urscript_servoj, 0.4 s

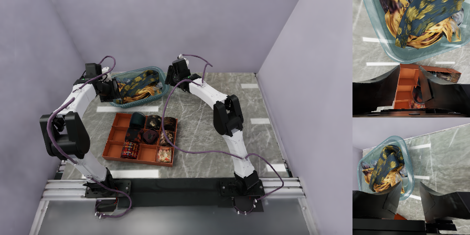R joints 30 138 120 -18 6 34, 559 27 121, 74 32 -58, 7 -91 -41, 46. L joints 4 101 80 -35 10 -8, 425 311 139, 55 -13 -83, 10 -97 21, 48. Camera -119 10 858, 51 -2 -86, -1 -100 2
servoj([0.5222, 2.4098, 2.0937, -0.3082, 0.0988, 0.5974]) # right
rq_move(112) # right
servoj([0.0754, 1.7543, 1.3978, -0.6181, 0.1694, -0.1317]) # left
rq_move(109) # left

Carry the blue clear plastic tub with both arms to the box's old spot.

rq_move(114) # right
servoj([0.1807, 1.9131, 1.5850, -0.5554, 0.2897, -0.0755]) # left
rq_move(112) # left
